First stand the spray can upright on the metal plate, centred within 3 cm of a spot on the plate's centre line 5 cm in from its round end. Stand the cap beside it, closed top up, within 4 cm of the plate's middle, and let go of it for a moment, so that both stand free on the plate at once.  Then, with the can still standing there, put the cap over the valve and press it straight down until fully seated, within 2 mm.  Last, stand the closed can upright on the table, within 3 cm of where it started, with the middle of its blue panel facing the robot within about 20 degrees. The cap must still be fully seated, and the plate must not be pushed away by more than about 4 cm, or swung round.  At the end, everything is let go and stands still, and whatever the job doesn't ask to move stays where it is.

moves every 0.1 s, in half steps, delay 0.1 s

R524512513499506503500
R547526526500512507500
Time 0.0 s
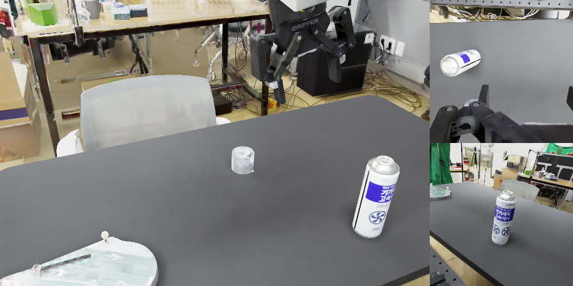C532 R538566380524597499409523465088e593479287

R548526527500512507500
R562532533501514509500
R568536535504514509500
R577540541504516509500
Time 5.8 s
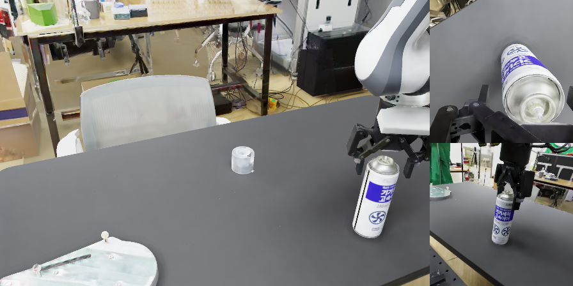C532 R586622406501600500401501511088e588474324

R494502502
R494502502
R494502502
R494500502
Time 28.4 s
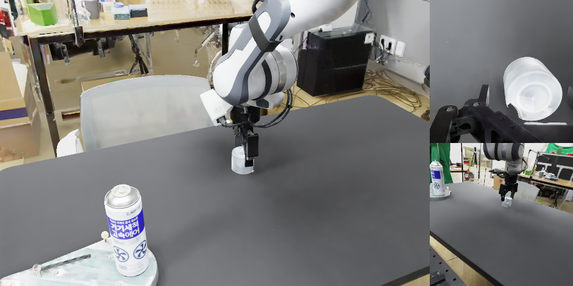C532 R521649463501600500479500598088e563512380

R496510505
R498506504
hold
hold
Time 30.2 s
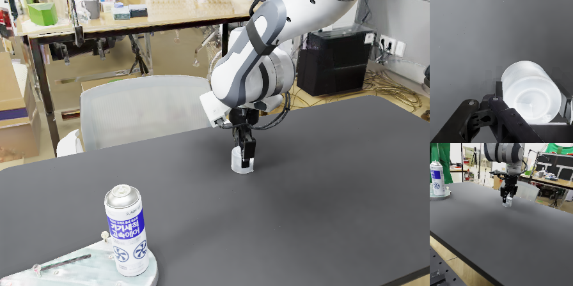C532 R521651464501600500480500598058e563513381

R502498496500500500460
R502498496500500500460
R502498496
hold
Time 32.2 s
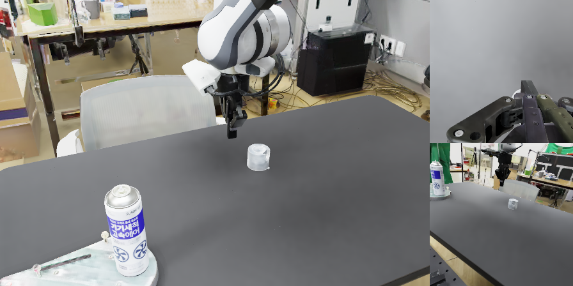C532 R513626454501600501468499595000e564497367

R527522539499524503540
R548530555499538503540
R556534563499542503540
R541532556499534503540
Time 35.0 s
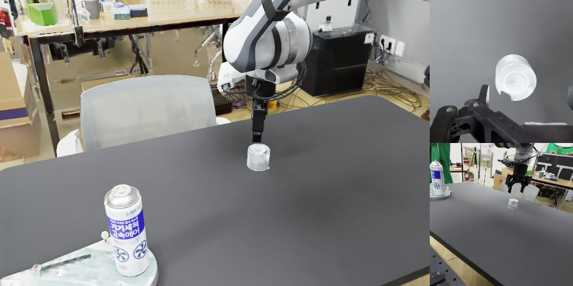C532 R530635469499600500510500599088e566505376

R501496494
R502496496
R502496496
R502496496
R502496496
R508520490
R514542485
R517544486499500498500
R515554490
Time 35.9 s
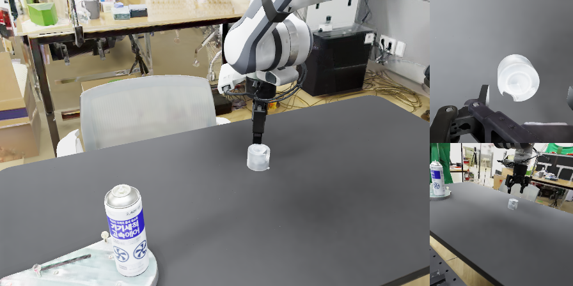C532 R531637467499600500511500599088e566505376

R509554496
R506552498
R506548501
R504536502
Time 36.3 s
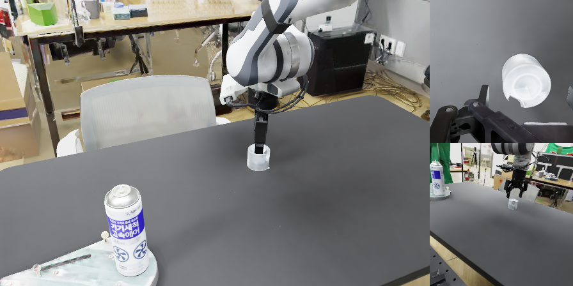C532 R531643466499600499511501599088e566507378

R505532504
R503528505
R503528505
R505530507501498497500
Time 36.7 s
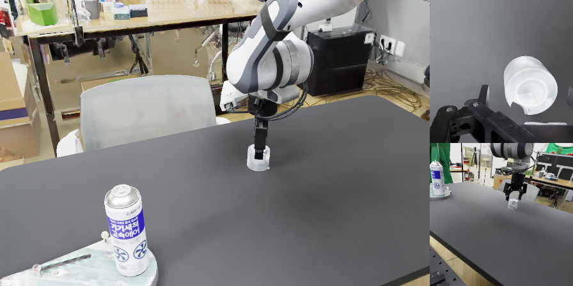C532 R531646466499600499511501599088e565509379

R505532507
R503528508
R502522511
R502518513
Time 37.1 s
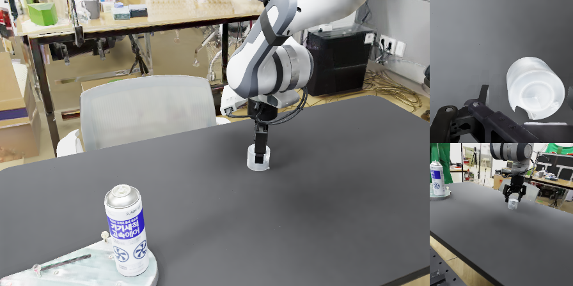C532 R532649465500600498511502599088e565510380

R502514513
R502512513
R501510512
R501508509
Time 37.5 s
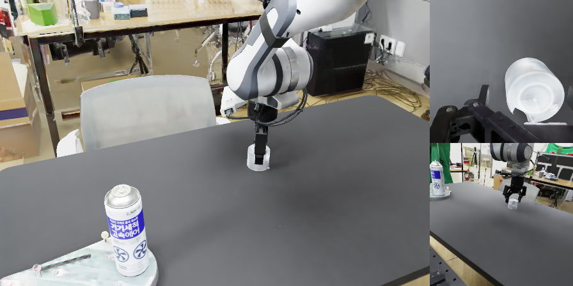C532 R532650466500600499511501599088e565511380

R501506504
hold
hold
hold
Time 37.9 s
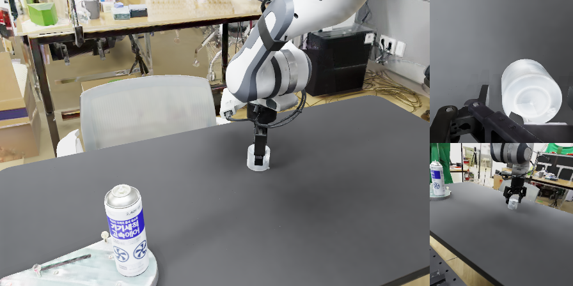C532 R532651467500600499511501599088e564512381

hold
hold
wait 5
R501498497500500500460
R501498497500500500460
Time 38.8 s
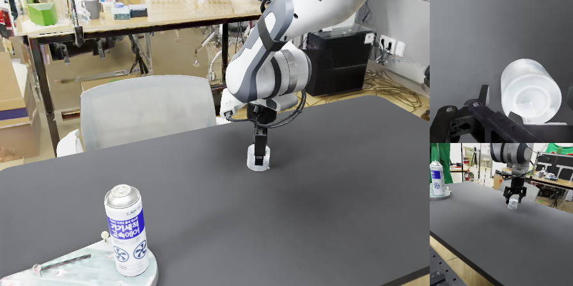C532 R532651467501600499510501599086e564512381

R501498497500500500460
R501498497500500500460
R501498497500500500460
R501498497500500500460
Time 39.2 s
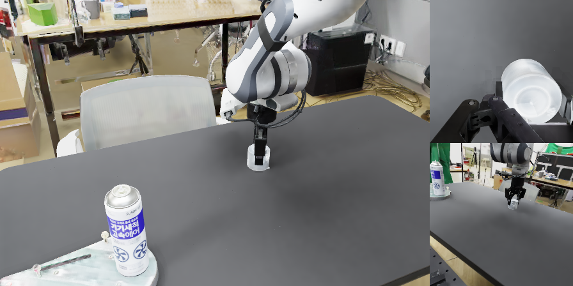C532 R532651467501600499510501599058e564512381

R501498497500500500460
R501498497500500500460
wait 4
R498464497500494500490
R497432495500488500490
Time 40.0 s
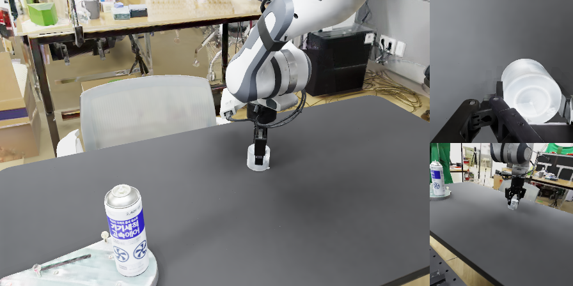C532 R532651467501600499509500600058e564511380

R481392476500480500490
R468366454497472499490
R445368421494468499490
R430380398494468499490
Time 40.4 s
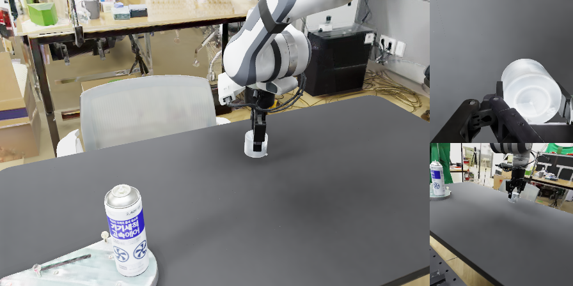C532 R527635465500600501498499600058e565504374

R430410395496472498490
R438434400496476498490
R447450410496478498490
R467464435496484498490
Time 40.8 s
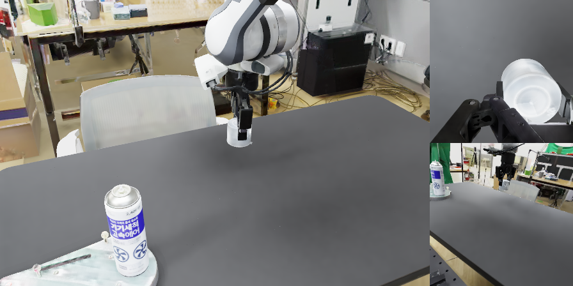C532 R515623451500600501484499599058e565494364

R468464440496486498490
R464460440496484498490
R455456434497482499490
R461460444499486498490
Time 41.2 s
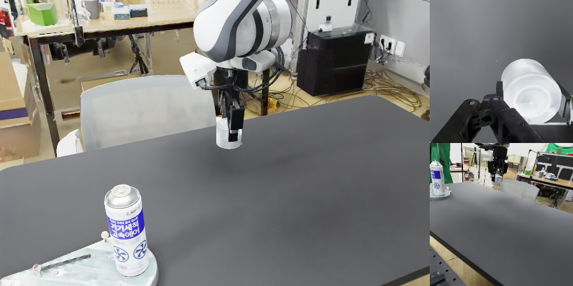C532 R509619443500600500476500597058e564490358

R459458441499486498490
R458456439498486497490
R452454434496484498490
R461460447496486498490
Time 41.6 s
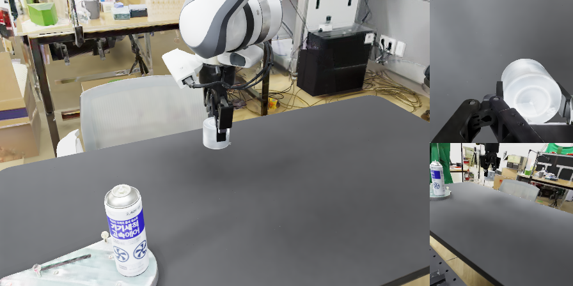C532 R501614434500600501468500595058e564487353

R460458445499486498490
R457456445499486498490
R451454436499484498490
R461460447499486498490
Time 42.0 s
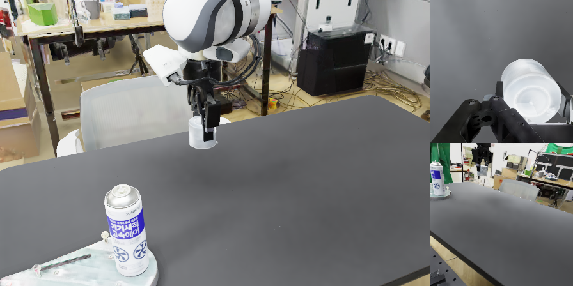C532 R494609426500600501461499592058e564485349

R458458446499486498490
R457456445496486498490
R451452439496484498490
R458458449497486499490
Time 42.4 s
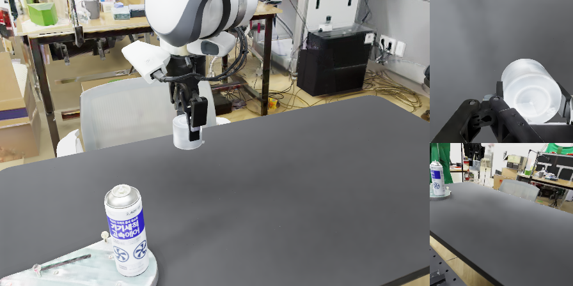C532 R487604418500600501454500589058e564483344

R454458447497486499490
R450460445497484499490
R442458438497482499490
R450464449497486499490
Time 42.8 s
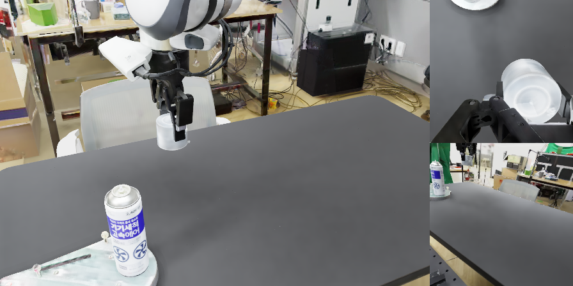C532 R480599409500600501447499585058e564482340

R448466449497486499490
R444466447497486499490
R436466439496484498490
R444470451496486498490
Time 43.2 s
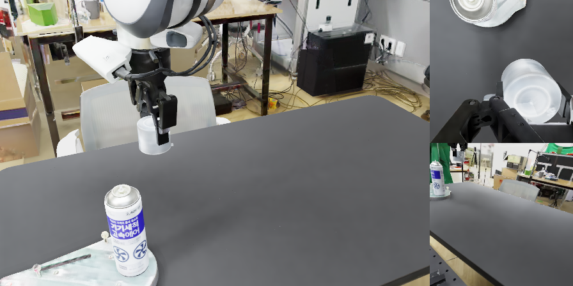C532 R473596400500600501441499580058e563481337

R440474449497486499490
R438478448497486499490
R433480442497486499490
R441482453496488498490
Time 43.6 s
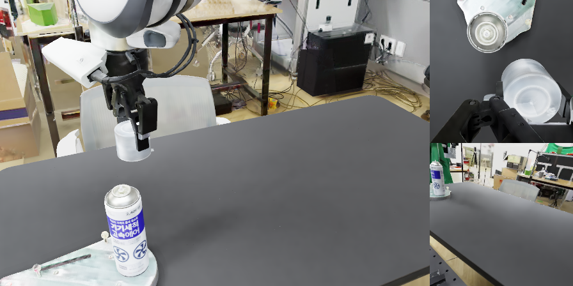C532 R465594391500600501434499575058e562481336

R437486451496488498490
R431490450498488497490
R423496444496486498490
R431498453496490498490
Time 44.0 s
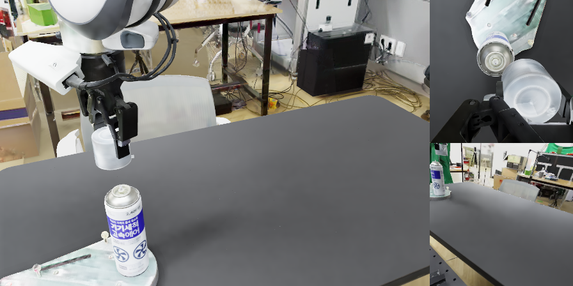C532 R458592382500600502428499569058e560481334

R428508452496490498490
R427516454496488498490
R421522445496486498490
R433518459496490498490
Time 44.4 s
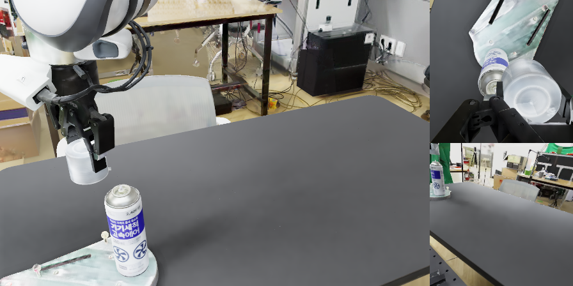C532 R451594373500600502422499562058e556483335

R438538467496494498490
R443556474
R446564479
R451580485
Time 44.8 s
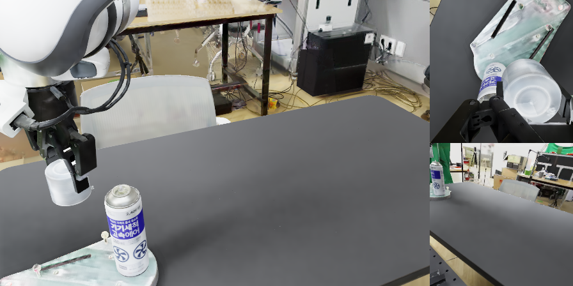C532 R446600367502600501419501558058e551486337

R457588494
R462586502
R468590507
R472594509
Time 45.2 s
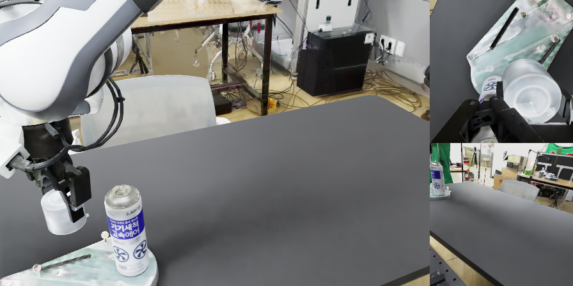C532 R444612365502600500418501558058e545490341

R474588508
R477594506
R479598505
R479588505
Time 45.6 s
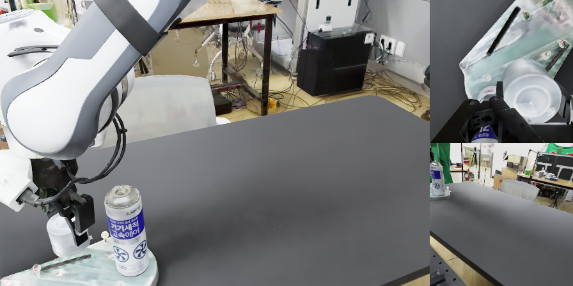C532 R443625365502600500418501558058e540495344

R480582506
R480572506
R478562508
R477544509
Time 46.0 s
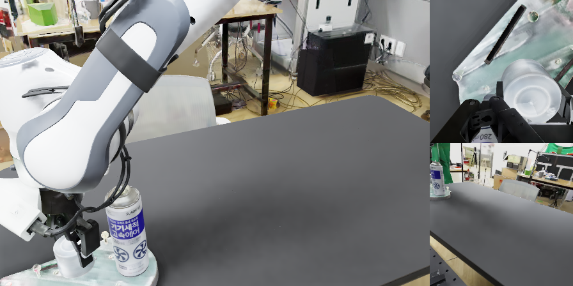C532 R444636365502600500418502558058e536500346

R477538509
R476534511
R476532511
R476532511
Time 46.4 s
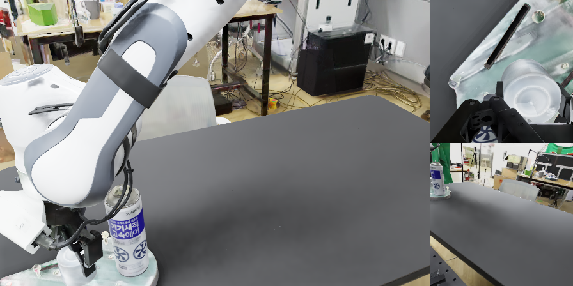C532 R444640365502600500418502558058e535502347

R475532510
R475526510
R475526510
R474526511
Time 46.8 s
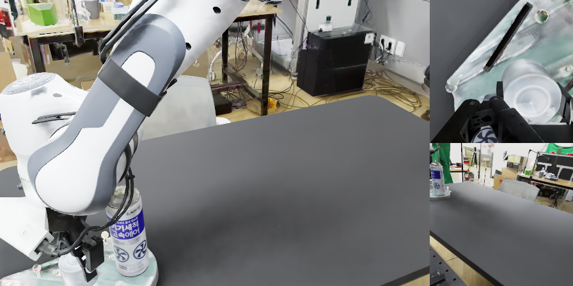C532 R444643365502600499418502558058e533504348

R475524513
R476522511
R476518511
R476514511
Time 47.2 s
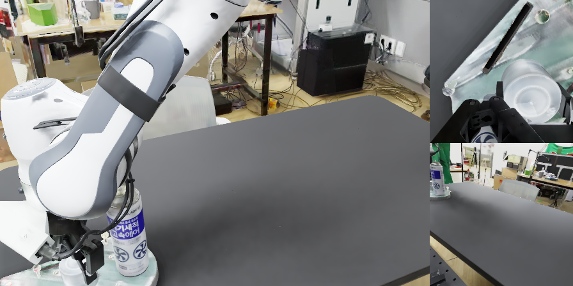C532 R444644365502600499418502558058e533505348

R476512511
R476510511
R478510510
R481512508
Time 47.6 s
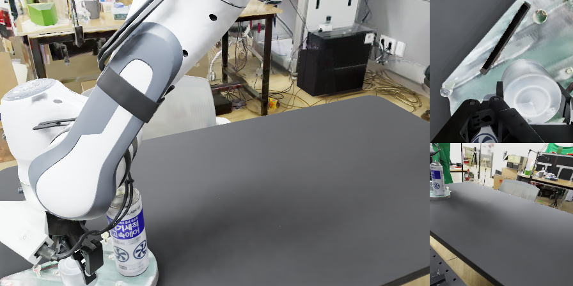C532 R442645365501600500419501559058e532506348

R486510505
R492506503
hold
hold
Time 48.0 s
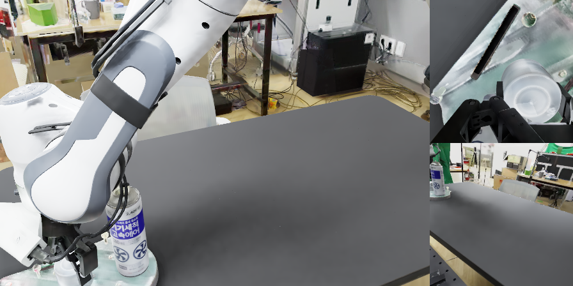C532 R440646366501600500420501560058e531507349

R504496499
R506496498
R506498498
R506498498
R506498498
R506498498
R506498498
R506498498
R502498499500498500531
R498498497500498500531
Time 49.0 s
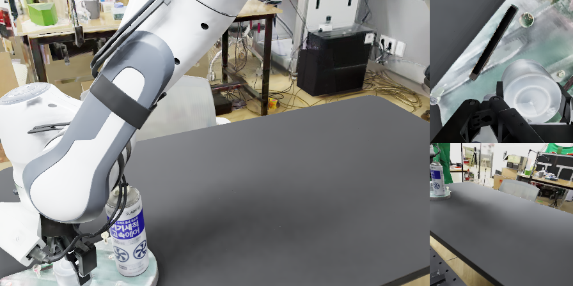C532 R440646366501600500420501560058e530508349

R498496497500498500531
R498496497500498500524
R499496498500498500515
R498496501500498500506
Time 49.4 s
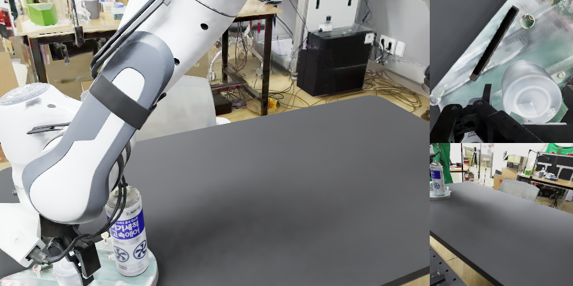C532 R440646366501600500420501560088e530508348

R498496501
hold
hold
hold
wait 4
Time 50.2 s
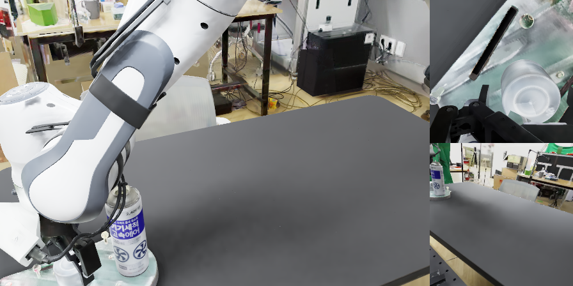C532 R440646366501600500419500559088e530507348

hold
hold
hold
R501502497500502500460
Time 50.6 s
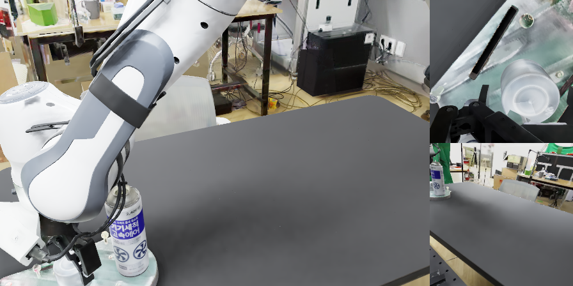C532 R440646366501600500419500559088e530507348

R499502498500502500460
R501502497500502500460
R499502498500502500460
R501502497500502500460
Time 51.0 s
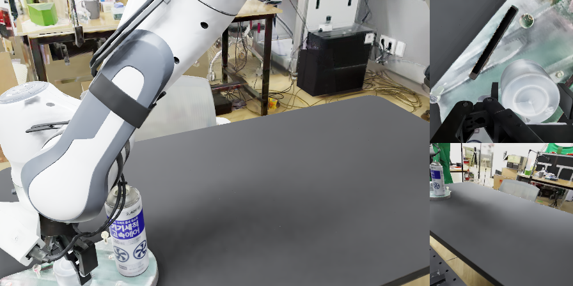C532 R440646366501600500419500559059e530507348

R499502498500502500460
R502502499500502500460
R500502500500502500460
hold
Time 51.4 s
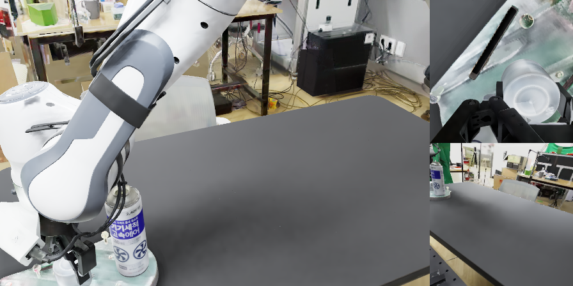C532 R440646366501600500419500559058e530507348

hold
hold
hold
R500470500
R500440500
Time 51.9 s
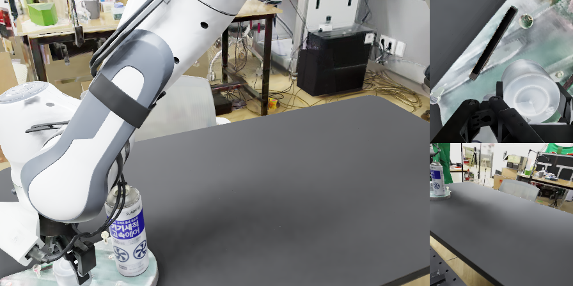C532 R440645366501600500420500560058e531506348

R500396500
R501358497
R503336498
R509328499
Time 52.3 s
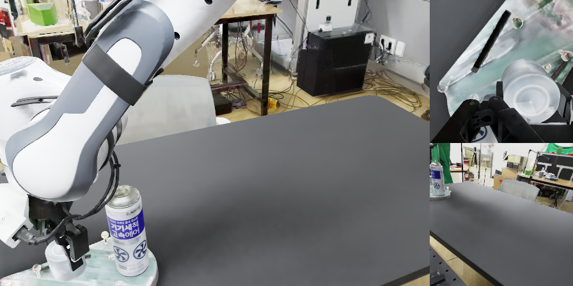C532 R438630366501600501421500561058e535500345

R513332501
R514338503496494501490
R531348510496494501490
R544356518496494501490
